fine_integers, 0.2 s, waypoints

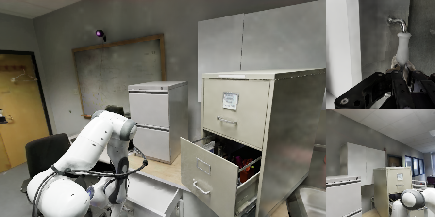R 392 181 -82, 60 3 -80, -80 -5 -60, 12. Camera -171 -547 806, 81 53 -24, 54 -84 -4
39175,18144,-8164,-19002,17924,-5974,1231

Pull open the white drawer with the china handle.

39582,18058,-8067,-18948,17951,-6031,42
